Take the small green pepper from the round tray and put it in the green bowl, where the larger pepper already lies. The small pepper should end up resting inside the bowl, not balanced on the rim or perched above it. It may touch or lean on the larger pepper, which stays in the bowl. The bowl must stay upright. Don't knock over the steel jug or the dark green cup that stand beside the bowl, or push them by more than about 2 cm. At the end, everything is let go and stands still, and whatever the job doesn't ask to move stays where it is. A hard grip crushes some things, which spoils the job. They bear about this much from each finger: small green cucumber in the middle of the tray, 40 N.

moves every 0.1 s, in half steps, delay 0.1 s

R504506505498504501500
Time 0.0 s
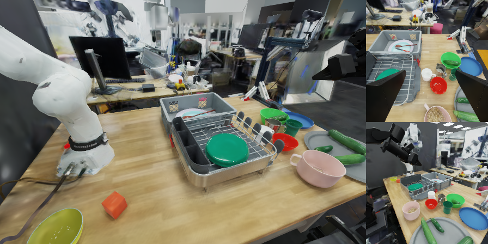C533 R615536367477562575596500530086

R515522520491514505500
R531548536482526508500
R549572553473542513500
R565592563467554515500
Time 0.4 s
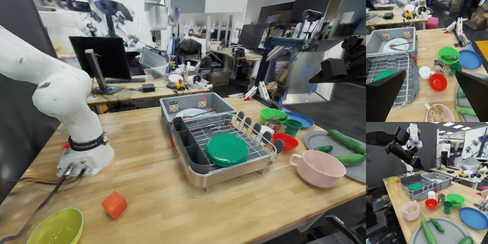C533 R619542372483568572598506517086

R582608563464564518500
R597624556464572518500
R608636544463578516500
R616642531465582514500
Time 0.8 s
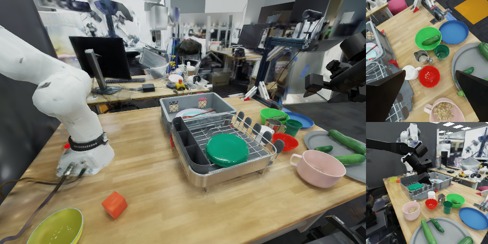C533 R634562383502581558596515476086

R616644514468582513500
R613638498472580510500
R602628485475574506500
R591612476478566503500
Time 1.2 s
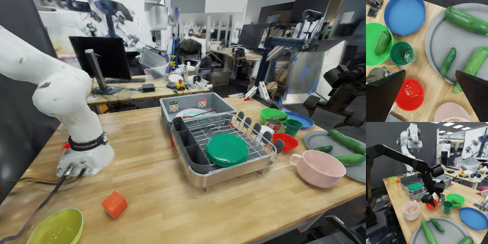C533 R657591386521593530565510425086

R575592471482556502500
R553568476487540500500
R530540484494524500500
R511516494498508501500
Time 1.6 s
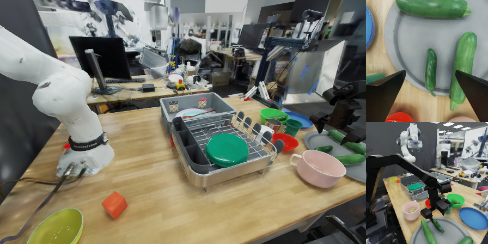C533 R672610381528596507531499405086

R502502499
hold
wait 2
R496512501503498495495
R494522500504496488495
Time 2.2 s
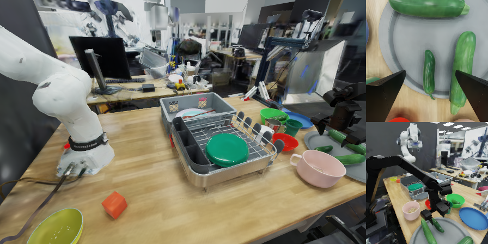C533 R674612380528596505527498404086

R494518500503498491492
R496518499502498493492
R498524501504498492495
R498520501502498493492
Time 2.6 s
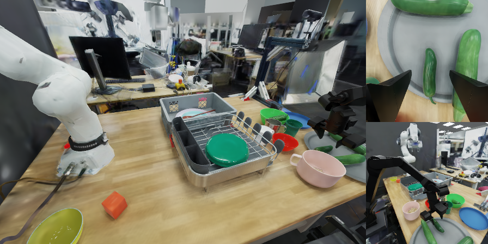C533 R673616380534594509529498404068

R498520501501498496492
R498522501503498495492
R497518499
R499520498499500498492
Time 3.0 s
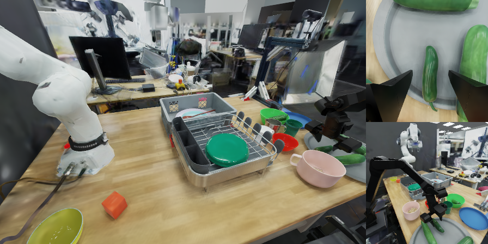C533 R672621380537592510531498405056

R501524502
R502520499
R500516500
R500516500
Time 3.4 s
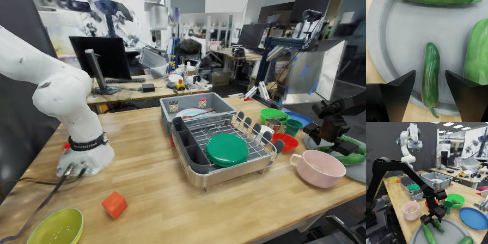C533 R672625380538592510531498405051

R500516500500500500495
R500512500500500500495
R500504500500500500492
R499502498500500500492
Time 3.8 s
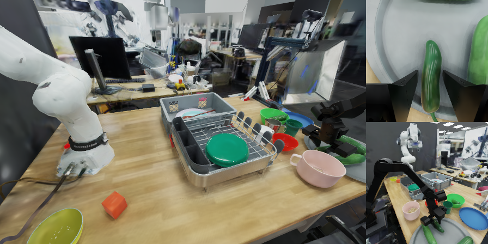C533 R672627380538592510531498405042

R500500500500500500492
R500500500500500500492
R501498502500500500492
R501498502500500500492
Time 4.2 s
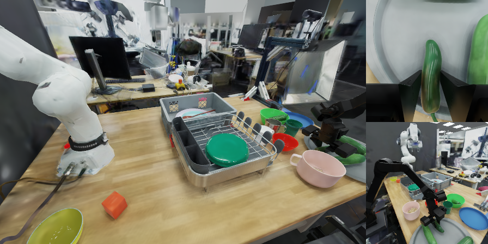C533 R672628380538592510531497405027

R501484502502500499492
R500472500500500500495
R497442499502494499492
R499416503504488499495
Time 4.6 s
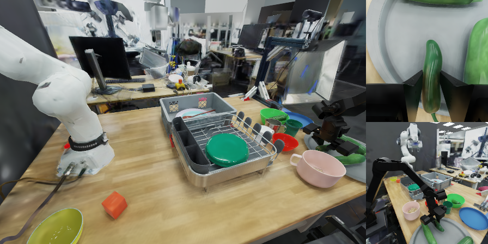C533 R672623380538592510531498405024

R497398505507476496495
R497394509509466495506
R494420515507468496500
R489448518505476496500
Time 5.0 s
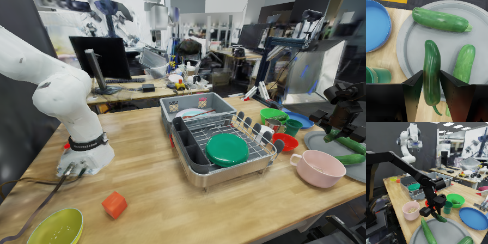C533 R672604382537590522547502412017

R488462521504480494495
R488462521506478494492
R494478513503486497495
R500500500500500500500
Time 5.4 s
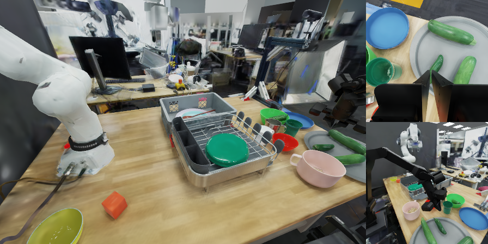C533 R670597385536588529558503419003

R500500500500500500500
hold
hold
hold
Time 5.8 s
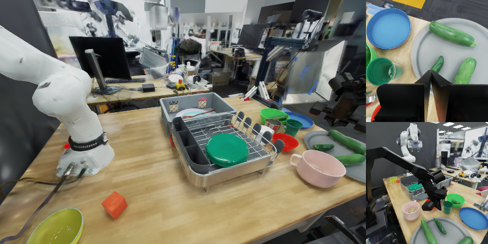C533 R670596385536588530560503420000

hold
R504510499496510506540
R508522497494520513540
R510520499493518511540
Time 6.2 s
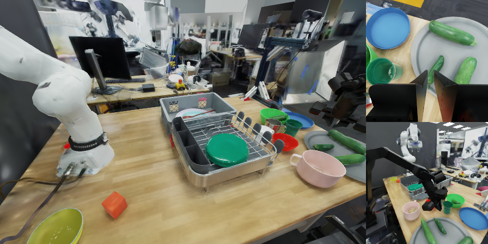C533 R670597385535589528557503418020

R509522497493518511540
R508522499493518511539
R508522497494520513527
R508518499495518510505
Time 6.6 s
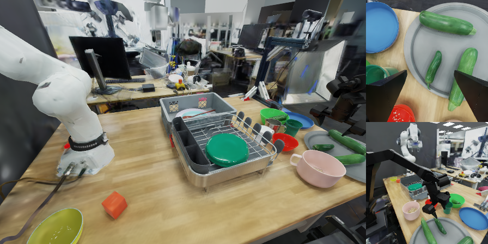C533 R672601385532593520547503412081

R508518497495516510500
R506518498494514508500
R506514498494512508500
R506514498496512508500
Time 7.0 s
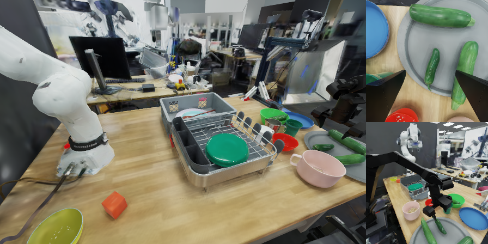C533 R673605385527596512535502406086

R504514499496512508500
R504512499496510506500
R504512499496508506500
R504510499497508505500
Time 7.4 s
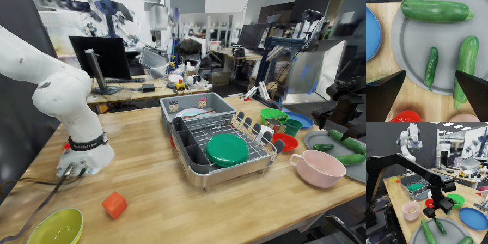C533 R674607384523597508528501404086

R504510499497508505500
R502508499497506503500
R502508499497506503500
R502508499497508505500
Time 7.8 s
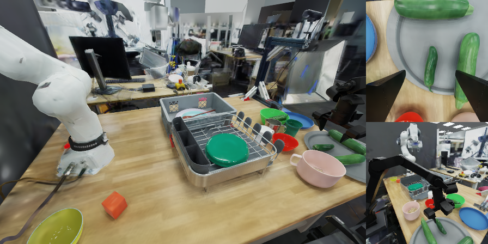C533 R675609384521598505523500403086

R504510499497508505500
R504508499497508505500
R502510499497506505500
R502510499497508505500
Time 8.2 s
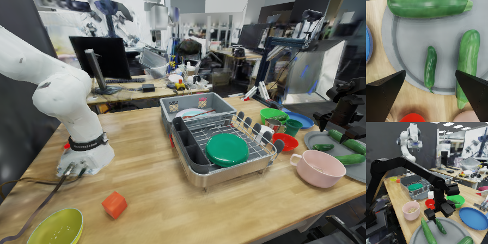C533 R676610384518598502517499402086

R502510499497508503500
R501508497497506503500
R502504499
hold
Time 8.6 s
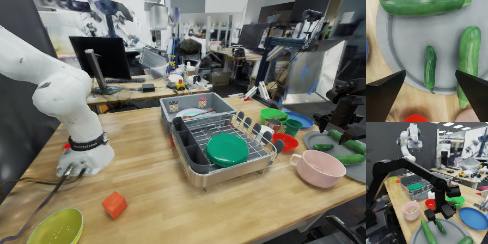C533 R676612384516599500513498401086

hold
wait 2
R501512497499500503495
R500524500499498503495
R499522498499498503491
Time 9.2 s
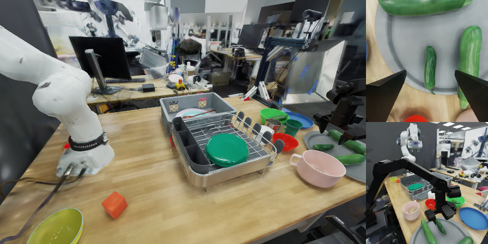C533 R676612384515599500513498401084

R499522496499500503492
R497526499499500503495
R499522498
R499522498499498503494
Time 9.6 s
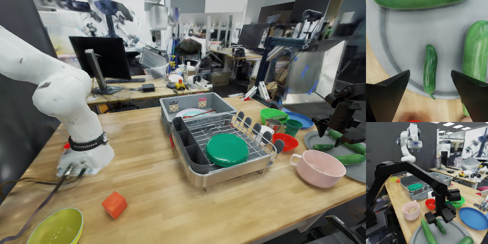C533 R676618384513599499513497401072

R501526497501498502495
R499522498
R499522498498500501496
R500526500498500501492
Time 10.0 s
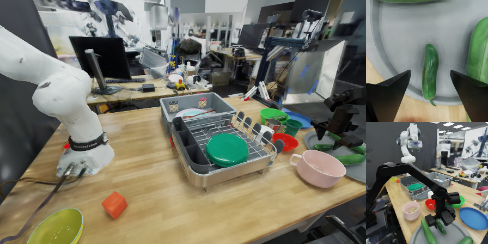C533 R676622383512599499514497401063

R500520500
R499516498
R499516498500500500494
R499516498500500500490
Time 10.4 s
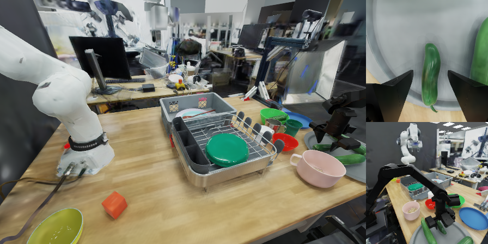C533 R676626383512599499514497401059

R499512498500500500490
R499506498500500500490
R499504498500500500495
R500502500500500500490
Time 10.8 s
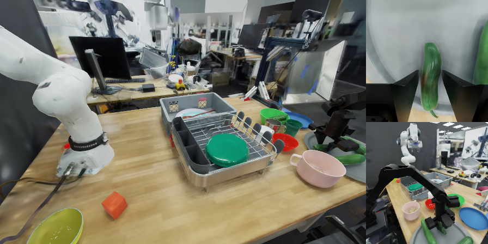C533 R676628383512599499514497401039

R500502500500500500495
R499500498500500500490
R500500500500500500490
R499486498498500501490
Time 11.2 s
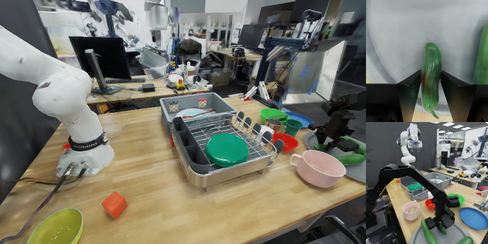C533 R676628383512599499514497401028

R499472498498500501490
R499440503504496499495
R501418502507490496495
R500398506511480490495
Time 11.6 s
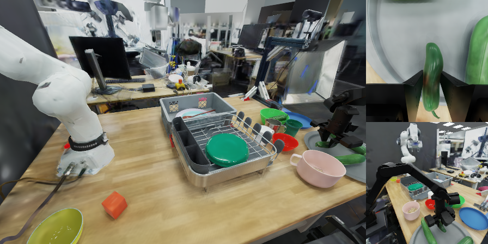C533 R676620383513599500515498401023

R495392510515472487505
R492418513513472487500
R489448518509478491500
R487464519506480494500
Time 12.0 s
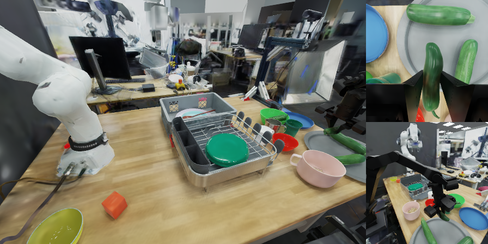C533 R675602386519598511532504405023

R486462522508480493500
R494476513504488494500
R499490504
hold
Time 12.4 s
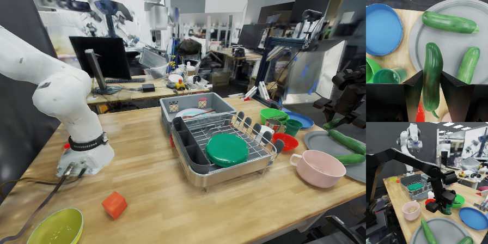C533 R673596389521596517542506410023

hold
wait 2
R496500512502496499500
R487500542506486494500
R475492584513472487500
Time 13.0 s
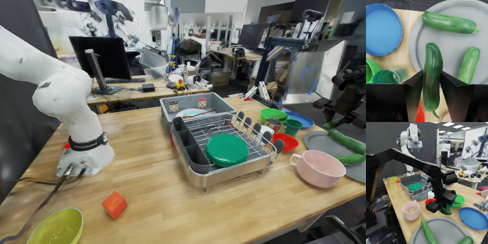C533 R673597390522596518544507410023

R459490617515458482500
R441488640518450477500
R421490649521446474500
R408490647523446473500
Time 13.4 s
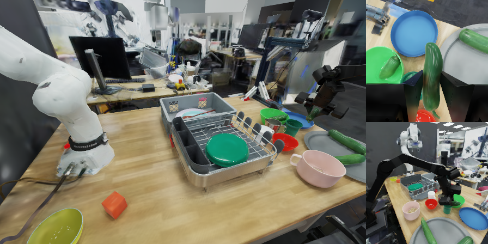C533 R663596414525590535569509428023

R399488633525448473500
R397490615523454473500
R404490591520460477500
R422492564515470482500
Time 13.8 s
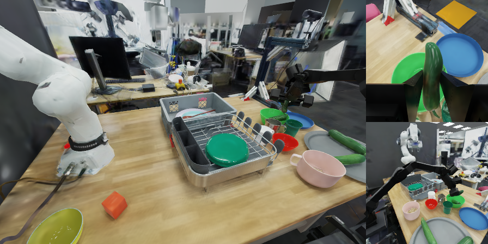C533 R643595438524579557590503457023

R453494537509482489500
R484498516504494494500
R497498505
hold
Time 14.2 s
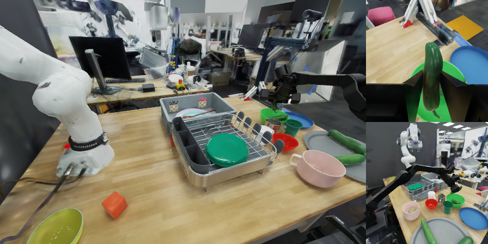C533 R635595445522574564595499468023

hold
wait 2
R502510499
R503522497498500501500
R503530497
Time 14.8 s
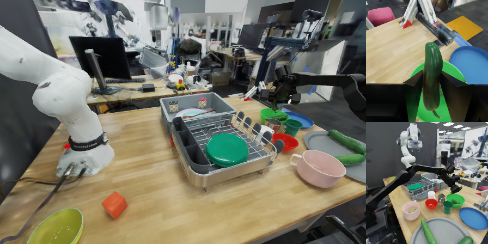C533 R635596445523574564595499468023

R501530497
R501530497
R501532497498500501500
R504532499
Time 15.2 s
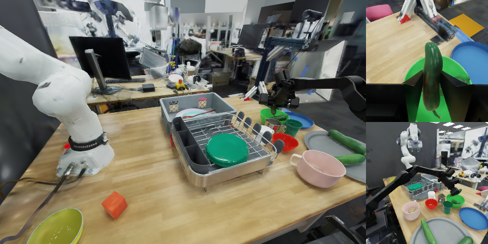C533 R635602444523574563595499468023

R502532499
R502532499
R499532498
R499526498
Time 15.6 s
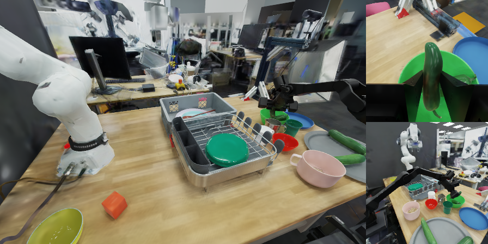C533 R636608444522575563595499467023

R500522500
R500514500
R500512500
R499506498
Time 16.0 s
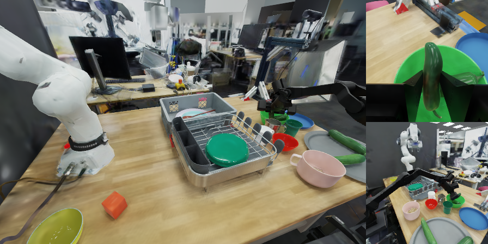C533 R636612444522575563595499468023

hold
R500500500501500502524
R499498498500500500524
R501498497500500500515
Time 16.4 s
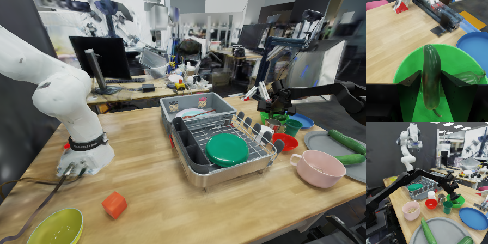C533 R636613444522575563595499468040

hold
R497486491
R492472484
R489448468
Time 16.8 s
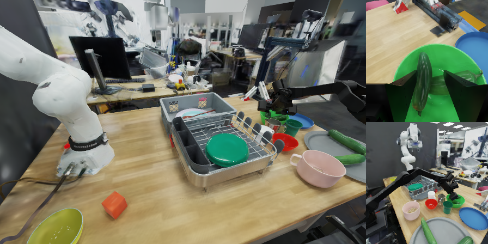C533 R636611443522575563595499468045

R485428456
R483420451500500500540
R484422453500502500540
R490456472500502500527
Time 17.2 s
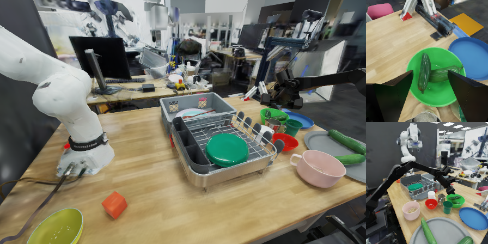C533 R633597435522575563595499468070

R497486491501500502506
hold
hold
hold
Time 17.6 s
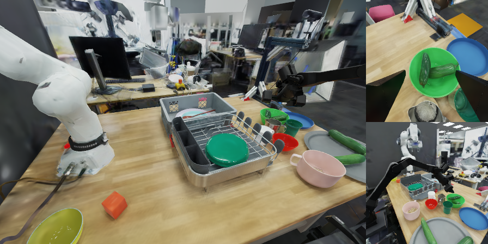C533 R632593433522575563595499468086

hold
hold
hold
hold
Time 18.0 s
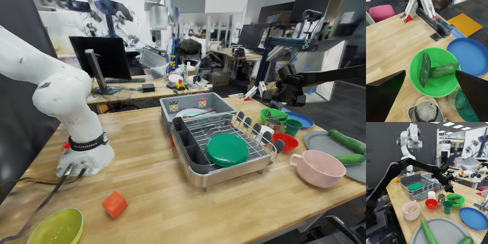C533 R632593433522575563595499468086

hold
hold
hold
hold
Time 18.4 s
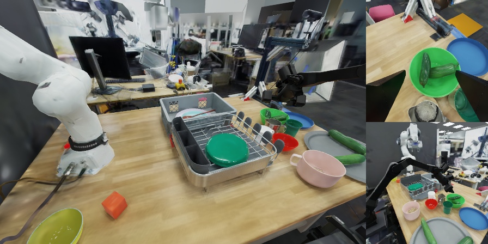C533 R632593433522575563595499468086

hold
hold
hold
hold
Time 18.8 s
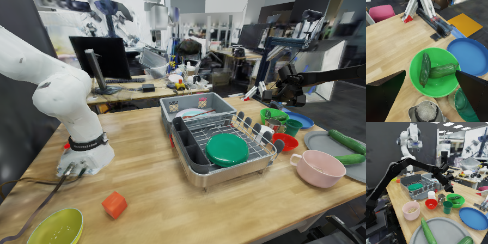C533 R632593433522575563595499468086

done
